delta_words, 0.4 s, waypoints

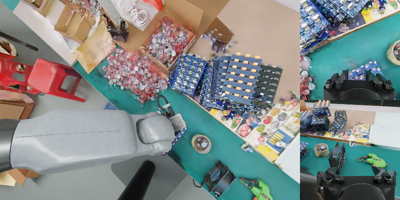R 160 508 -486, 32 59 74, 91 2 -40, 89. L -14 607 -36, 18 98 9, 44 0 -90, 37. Camera 719, -21 97 9, 98 21 0

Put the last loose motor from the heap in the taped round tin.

L left 124 up 4 away 109 ccw 21 open 1
